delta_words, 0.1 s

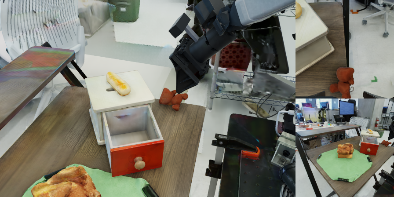R 100 456 732, -64 73 22, 33 0 95, 74. Camera 531, 0 57 82, 100 0 0

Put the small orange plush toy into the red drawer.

R left 19 down 15 away 7 cw 1 open 1
